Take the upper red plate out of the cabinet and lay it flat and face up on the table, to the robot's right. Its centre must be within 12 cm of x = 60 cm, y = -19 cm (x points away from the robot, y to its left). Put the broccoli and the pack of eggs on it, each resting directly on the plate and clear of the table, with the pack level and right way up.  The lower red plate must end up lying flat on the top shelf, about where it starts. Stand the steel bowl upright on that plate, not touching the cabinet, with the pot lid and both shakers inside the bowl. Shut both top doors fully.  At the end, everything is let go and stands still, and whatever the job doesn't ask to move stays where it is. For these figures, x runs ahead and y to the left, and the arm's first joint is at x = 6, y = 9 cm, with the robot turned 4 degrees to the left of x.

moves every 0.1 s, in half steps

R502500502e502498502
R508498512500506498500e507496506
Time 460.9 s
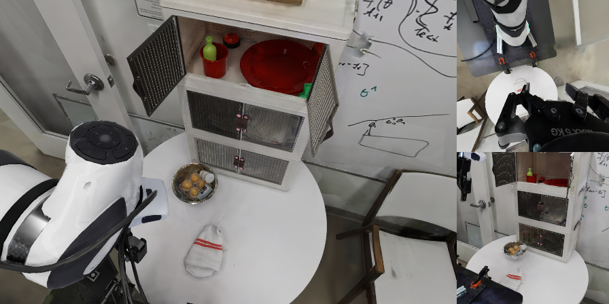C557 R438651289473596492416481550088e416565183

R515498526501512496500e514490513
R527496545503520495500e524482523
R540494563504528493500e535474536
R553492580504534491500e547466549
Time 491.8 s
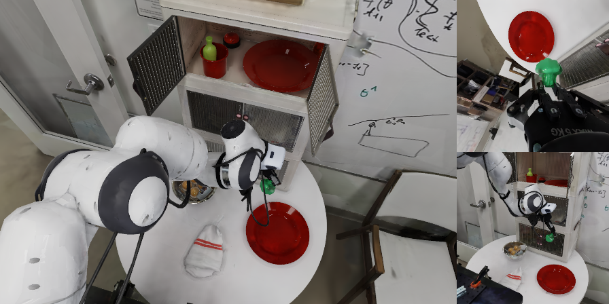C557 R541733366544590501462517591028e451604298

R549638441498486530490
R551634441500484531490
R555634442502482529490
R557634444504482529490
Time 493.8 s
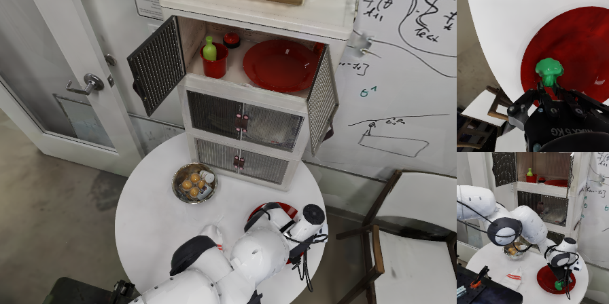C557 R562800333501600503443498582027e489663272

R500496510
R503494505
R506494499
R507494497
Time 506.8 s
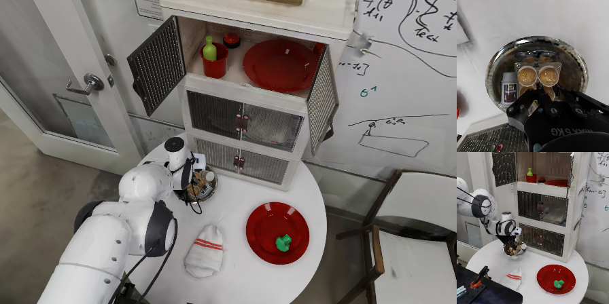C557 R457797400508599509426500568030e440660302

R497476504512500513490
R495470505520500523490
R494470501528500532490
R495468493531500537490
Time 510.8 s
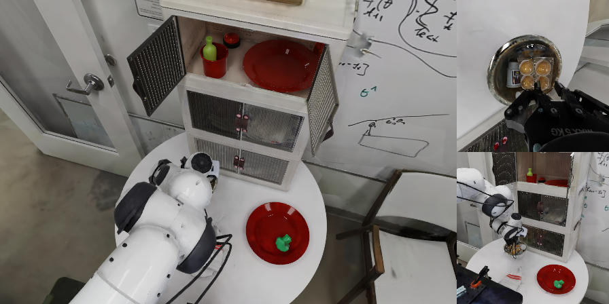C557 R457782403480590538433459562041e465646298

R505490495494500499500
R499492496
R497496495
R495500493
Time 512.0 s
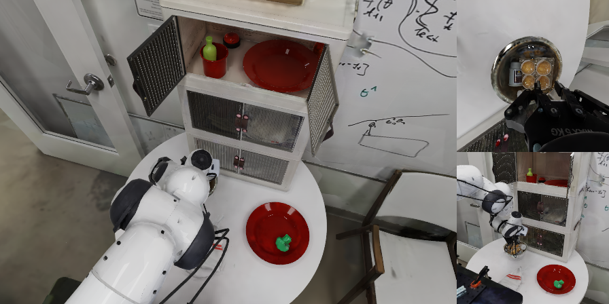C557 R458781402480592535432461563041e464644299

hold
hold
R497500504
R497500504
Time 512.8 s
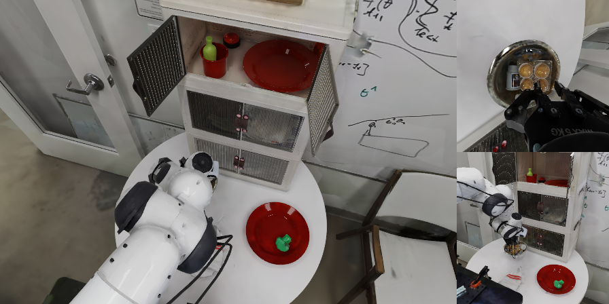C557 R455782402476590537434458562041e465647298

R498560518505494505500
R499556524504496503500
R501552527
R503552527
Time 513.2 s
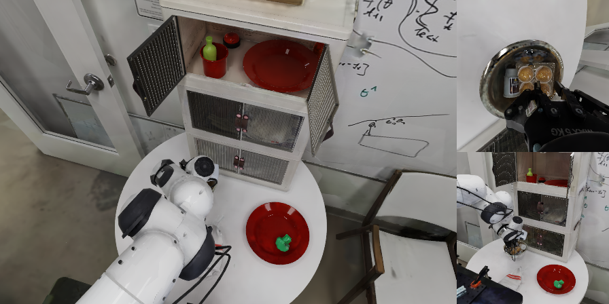C557 R454787403474589538435455561041e464654296

R503544523
R501536516
R501530513501496496500
R502524511501496496500
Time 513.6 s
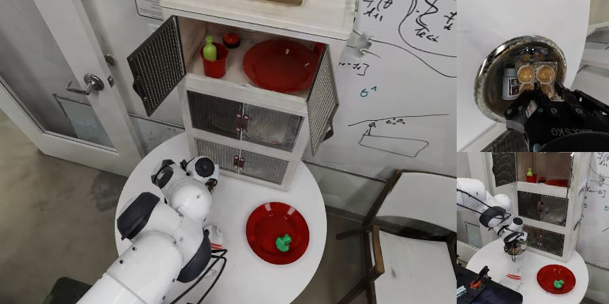C557 R454790405474589538435455561041e463658296

R502522509501496496460
R502522509501496496460
R506516509501496496462
R514510511503498496472
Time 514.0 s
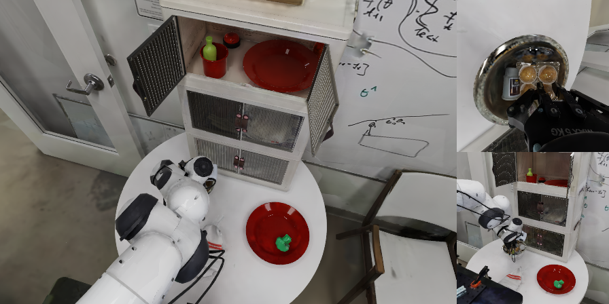C557 R452791405473589537433455559029e461659296

R517510506501500496472
R518510504501500496472
R518510504
R518510504
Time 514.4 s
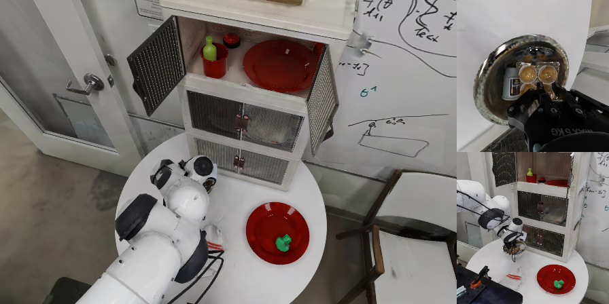C557 R452791406473589537433455559029e461660296

R518510504
R520510502
R520510502
R520510502
R520510502
R520510502
R520510502
R520508502
R520508502
R520510502
R520510502
R520508502
R520508502
R520510502
R520510502
R510504502503502496514
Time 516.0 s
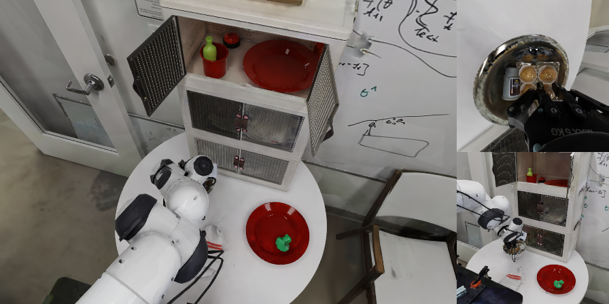C557 R452791406473589537433455559028e461660296

R502498502503502496511
R502500502503502496511
R503500505
R512498513
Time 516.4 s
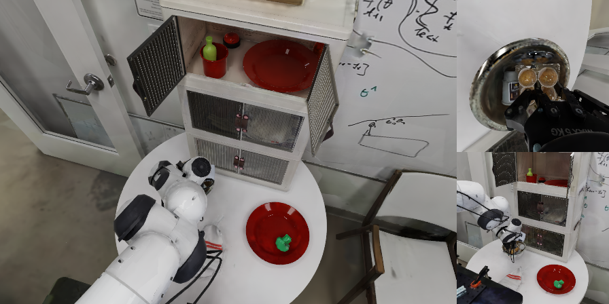C557 R449793405472589536433455559040e460661296

R517498516503504496500
R521498517503504496500
R521498515503504496500
R522496513503504496500
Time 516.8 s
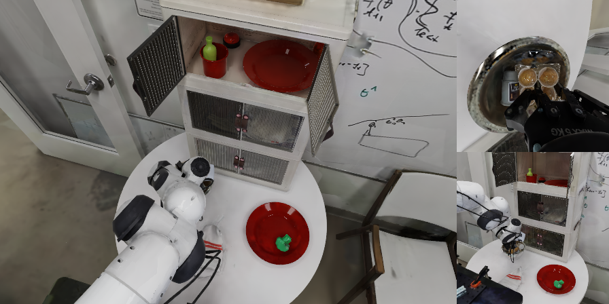C557 R448793405472589536432455558040e459661296

R524496513
R524496511503504496461
R524496511503504496461
R520496510503504496463
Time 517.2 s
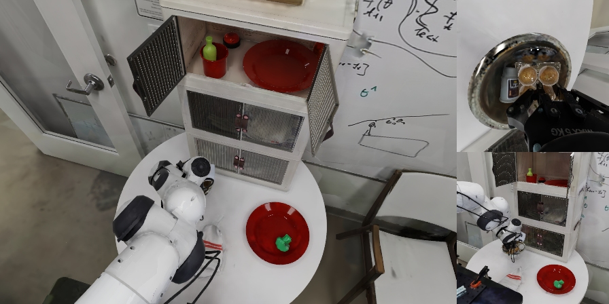C557 R450793406473589537433455559031e459662296

R515496507500504498470
R511496506500502498470
R509496504500502498470
R504496503
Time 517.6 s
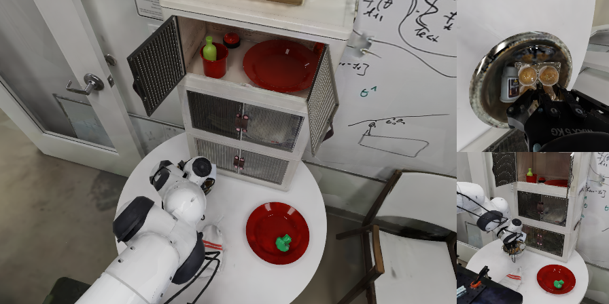C557 R451793406474589538433455559031e459662296

R502496502
R500496502
R500496502
R498496500
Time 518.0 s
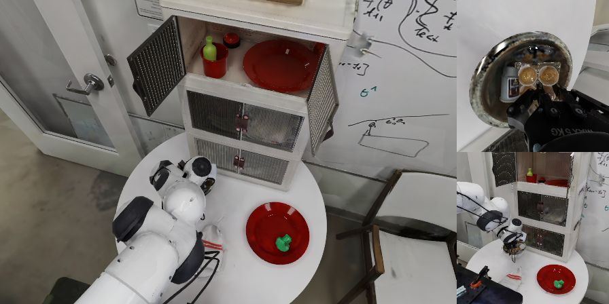C557 R451793407475589538433456559031e459662296

R498496500
R498496500
R498496500
R498496500
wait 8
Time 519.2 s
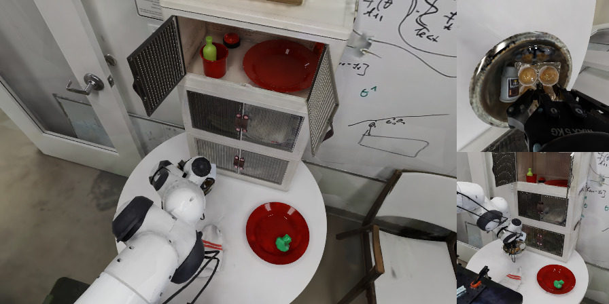C557 R451793407475589538433456559031e459662296

hold
hold
hold
hold
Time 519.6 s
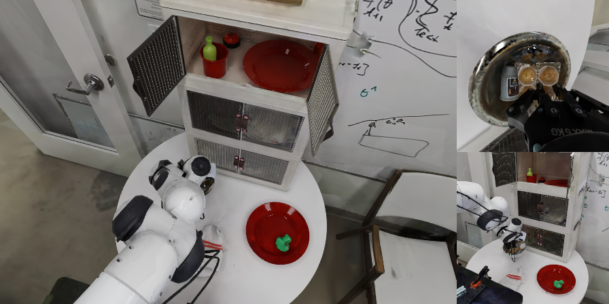C557 R451793407475589538433456559030e459661296

R503502496
R503502496
R499494496
R497486493
R494476491
R490468488
R487462483
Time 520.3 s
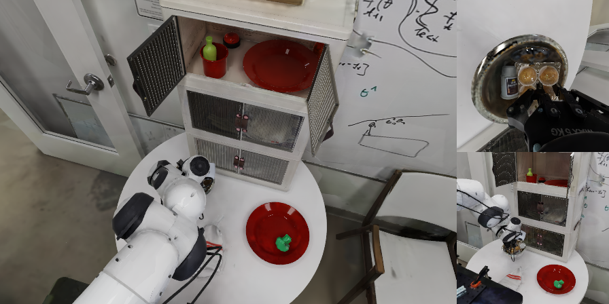C557 R450790406475589538433456559030e460658297

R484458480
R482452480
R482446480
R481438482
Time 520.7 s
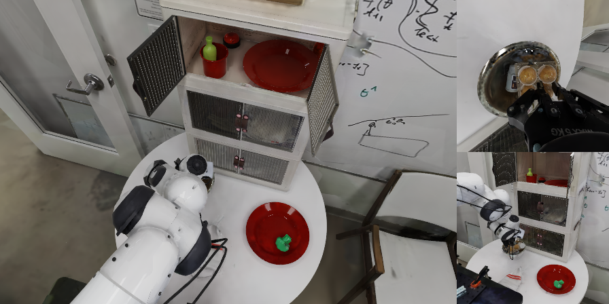C557 R449784404475589539433456559025e462650298

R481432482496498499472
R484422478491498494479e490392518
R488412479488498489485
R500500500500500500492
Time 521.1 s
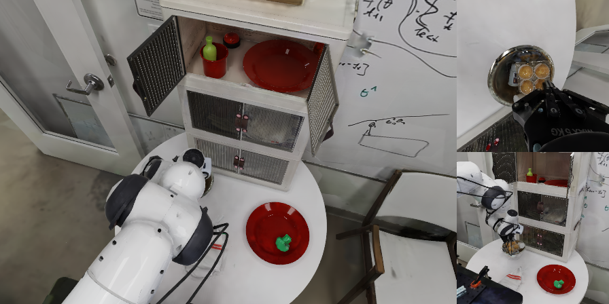C557 R449775402478591536432459561002e463640300

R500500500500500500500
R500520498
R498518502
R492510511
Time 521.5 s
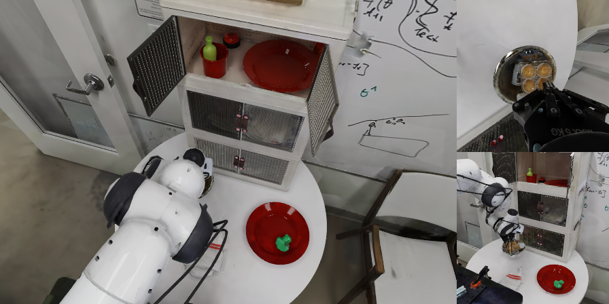C557 R450776400478591535432460562001e463638300

R487506514
R485506513
R485506515
R493512513503496495540
R502518511500496488540
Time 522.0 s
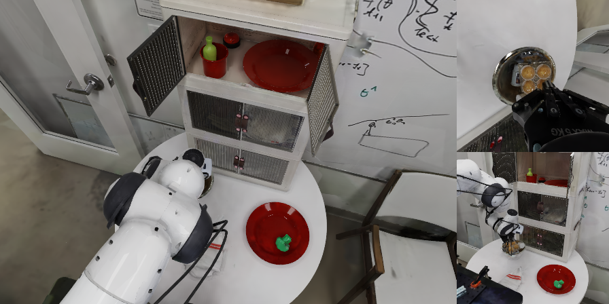C557 R449776400478591535432460561008e462638300

R512524509498496479540
R518526510497496475540
R516528513497498477540
R510526519498500481540
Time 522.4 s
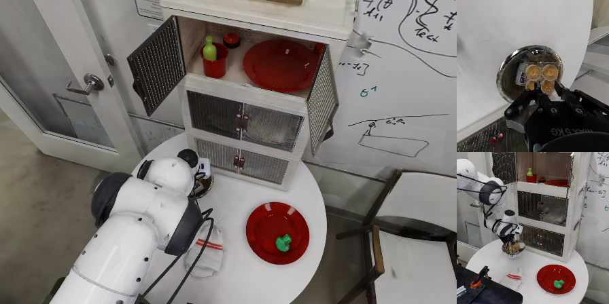C557 R451780400486594533427468560045e457639302

R506530522500502490540
R503536523501502494538
R504532519501502496528
R507524516500502498519
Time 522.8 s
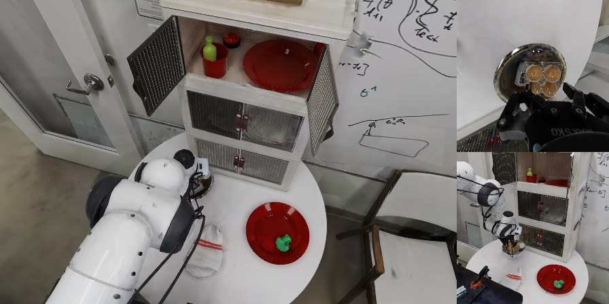C557 R451784401489594533426470560083e453642303

R505514513500502498509
R503508513
R501506513
R502504511
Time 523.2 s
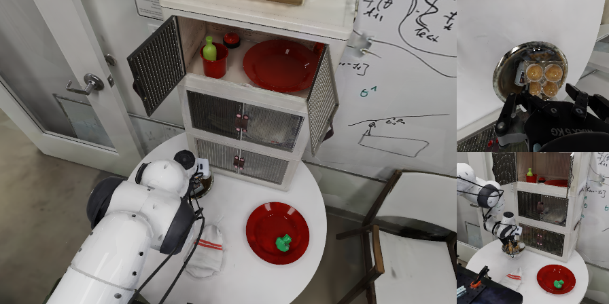C557 R452784401489594533426470560088e453644303

R500506508
R501506504
R500504502
hold
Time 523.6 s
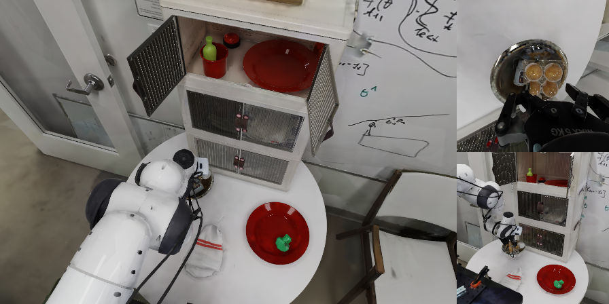C557 R451785403490594533426471560088e452645303

hold
hold
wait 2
R503502495
R506504491
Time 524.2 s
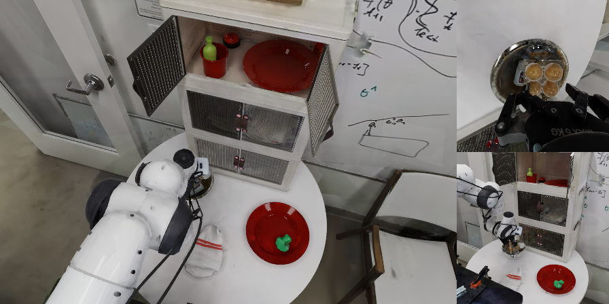C557 R452785403490594533426471561088e452645303

R507508487
R510510484
R507506487
R506502491
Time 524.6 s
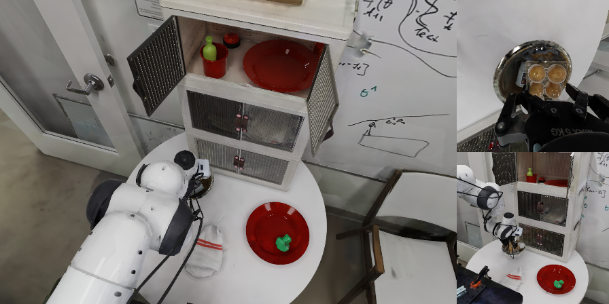C557 R453787401491594532426472561088e452646303

R504500493
R503498495
R501498494
R501498496
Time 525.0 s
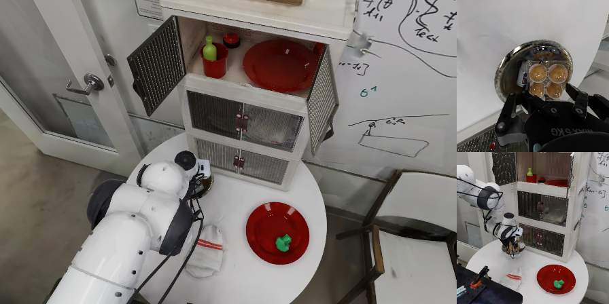C557 R453787401491594532426472561088e452646303

R499498496
R496496497
R495496497
R496496499
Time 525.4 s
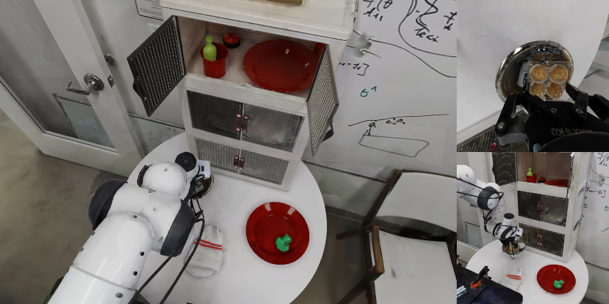C557 R453787401490594533426471561088e453646303

R498496500
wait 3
R500502500
R498508502
R497514504
R497518505
R496524507
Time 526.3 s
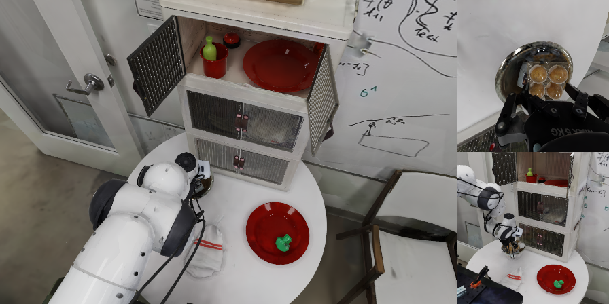C557 R453787400490594533426471560088e453646303

R496528509
R495532513
R497532516
R497528516
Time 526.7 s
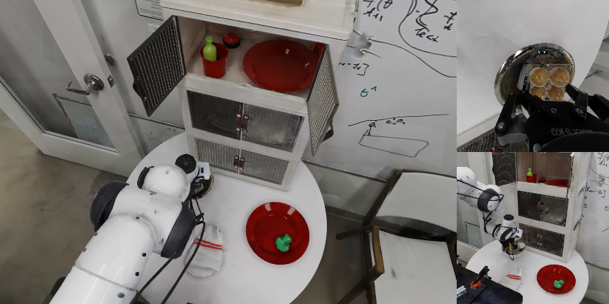C557 R452789400490594533426471561088e453648302

R497524516
R497520514
R498520512
R498518510498500498460
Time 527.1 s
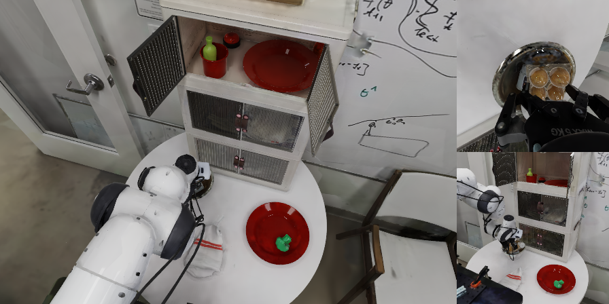C557 R452790401490594534426470561087e453649302

R498518510498500498460
R498514510498500498460
R501512506498502498460
R501512504498502498460
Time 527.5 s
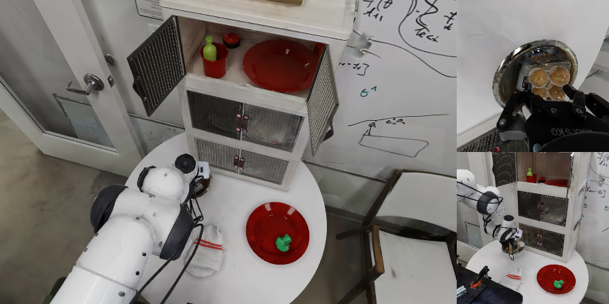C557 R452791402490594533426470560079e452651302

R502510502498502500460
R502510500
R504510499
R504510499
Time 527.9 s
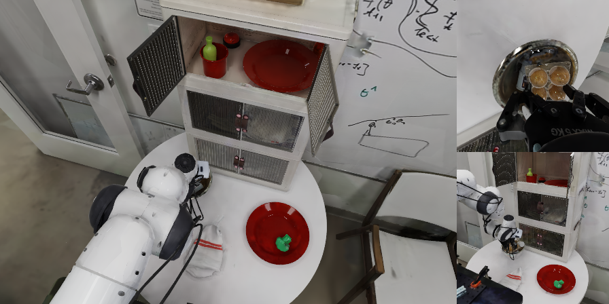C557 R452791402490594533425471560079e451651302

R502510498
R502510498
R502510498
R504510499
R504510499
R504510499
R502510498
R502510498
R504510499
R504510499
R504510499
R504510499
R504510499
R504510499
R502504498500502500514
R503498496500500500509
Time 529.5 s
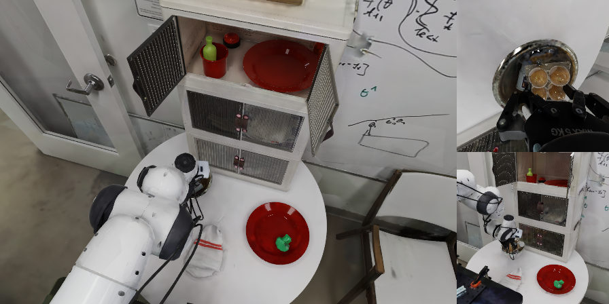C557 R452791402490594533425471560079e451651302

R500498500499494496509
R499494506497488493500
R502490511498484491500
R505490513498484489500
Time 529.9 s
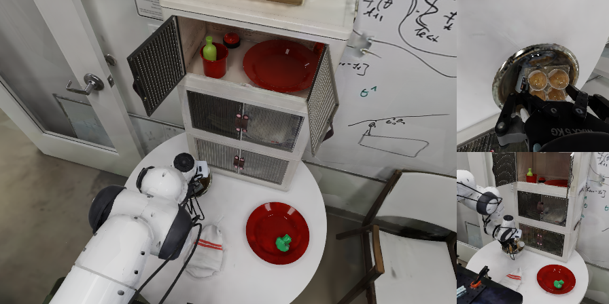C557 R450792401490595531422473556088e451652302

R509492514500490492500
R509494514501494494500
R509496514
R509498516
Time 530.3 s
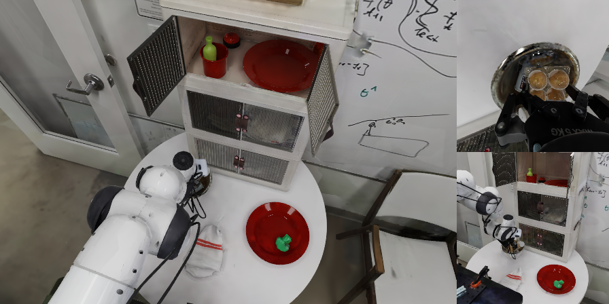C557 R450792402490595530419475554088e450652302

R509500516
R509500516
R507500514
R506500511
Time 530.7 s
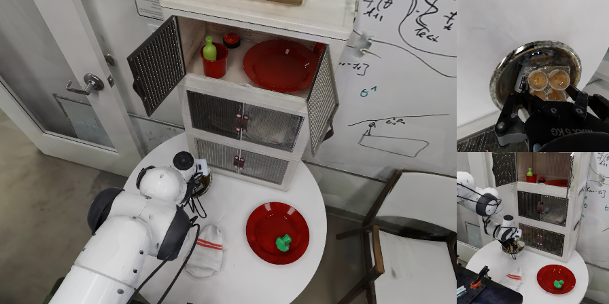C557 R450793402490595530419475553088e450653302

R506498511
R506498509
R506496509
R506496509
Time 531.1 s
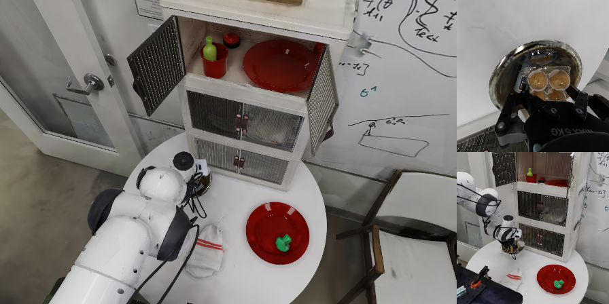C557 R450793402491595530419475553088e449654302

R506496509
R506496509
R505496507
R505494507
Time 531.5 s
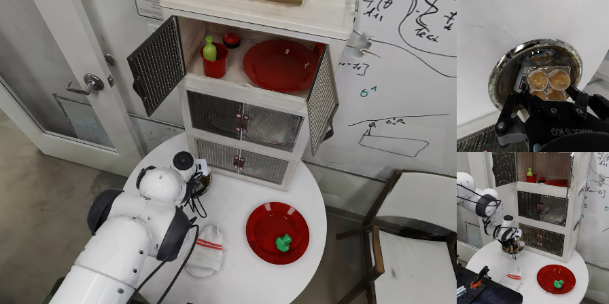C557 R450793403491595530419475553088e449655302

R505494505
R503496505
R504496503
hold
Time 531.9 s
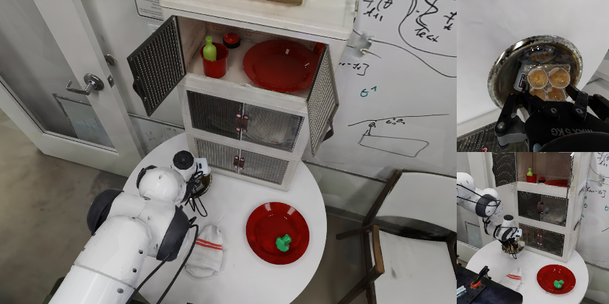C557 R451793404491595531419475553088e449655302

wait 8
R500500498498500498500
R502500500497500495500
R504502503
R503502505
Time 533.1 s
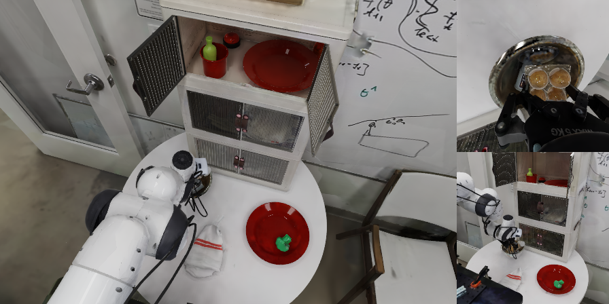C557 R451793403493595530418477553088e448655302

R505502507
R505500507
R505500507
R503502507
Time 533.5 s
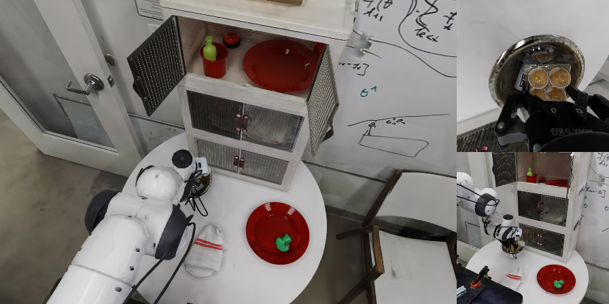C557 R452793403493595529418478553088e448655302

R503502507
R501502504
R501502504
hold
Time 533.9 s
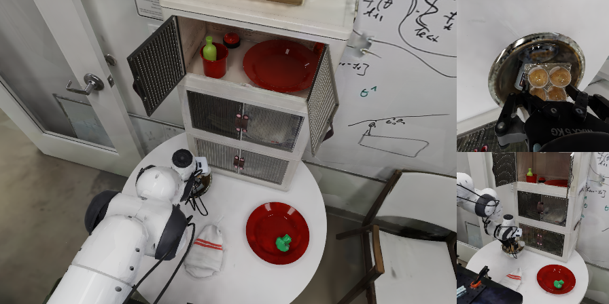C557 R452793404493595529418478553088e448655302

hold
hold
hold
hold
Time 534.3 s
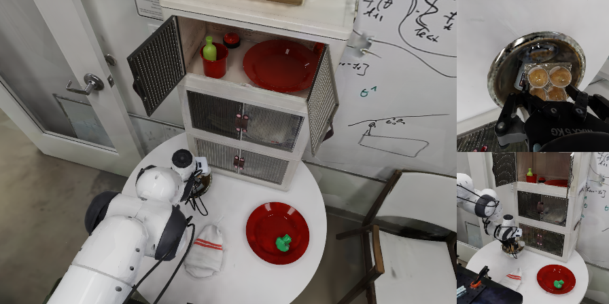C557 R452794404494595530418478553088e447656302

hold
R500500498500500502460
R500500498500500502460
R500500500500500502460
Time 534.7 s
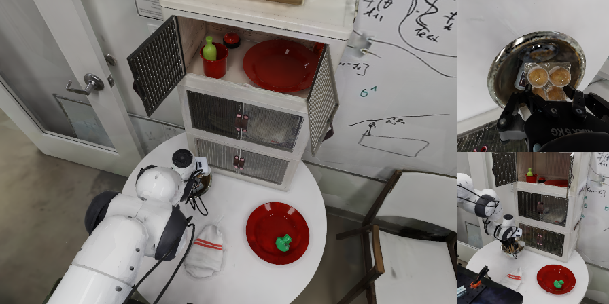C557 R452793405494595530418478553078e447656302

R498500498500500502460
R498500498500500502460
R498500498500500502460
hold
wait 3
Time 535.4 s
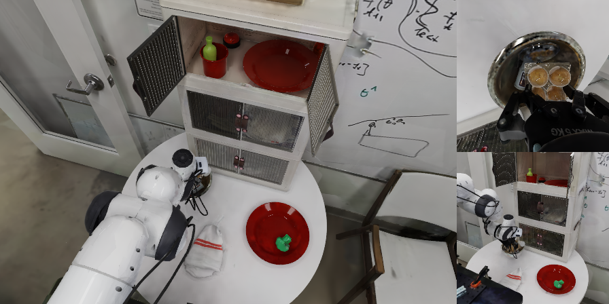C557 R452793404493595530418478553078e448656302

hold
hold
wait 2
R499498496
R499494494
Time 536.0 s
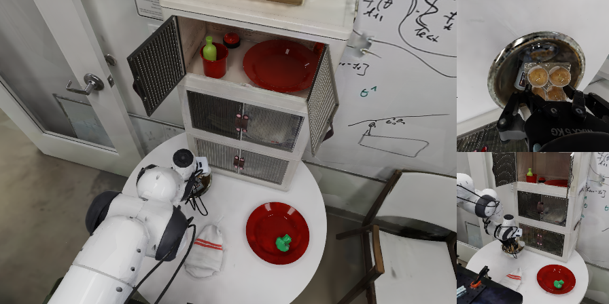C557 R452793404493595529419477554078e448656302

R500490492
R498488489
R499484485
R499482484
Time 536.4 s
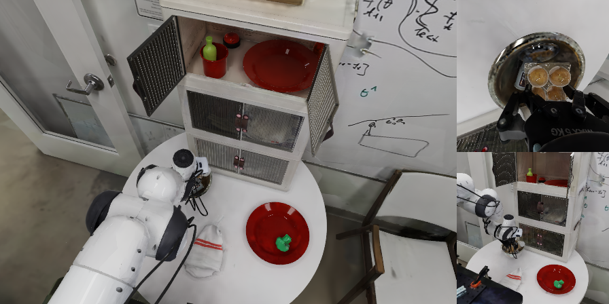C557 R452793404493595529419477553078e448655302

R499482485
R500482488
R500482492
R499482494
